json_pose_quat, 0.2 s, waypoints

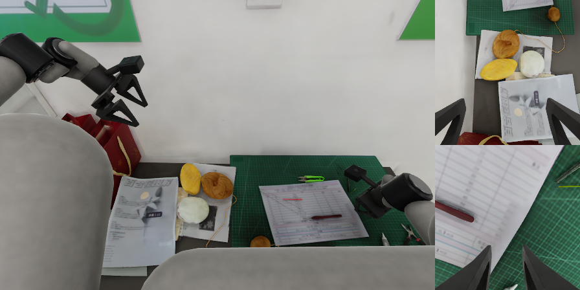R 387 -377 64, 21 3 -98, 51 -85 9, 30. L 504 262 352, -2 -57 -82, -100 3 0, 79. Base. Camera 62 58 678, 70 1 -71, 0 -100 -2
{"right": {"position": [0.387, -0.377, 0.064], "rotation": [0.015, 0.957, 0.270, 0.106], "gripper": 0.030}, "left": {"position": [0.504, 0.262, 0.352], "rotation": [0.217, 0.663, -0.685, 0.210], "gripper": 0.079}, "base": [0.000, 0.000, 0.000]}

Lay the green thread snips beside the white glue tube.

{"right": {"position": [0.407, -0.363, 0.066], "rotation": [0.007, 0.936, 0.338, 0.099], "gripper": 0.031}, "left": {"position": [0.504, 0.262, 0.351], "gripper": 0.078}, "base": [0.000, 0.000, 0.001]}
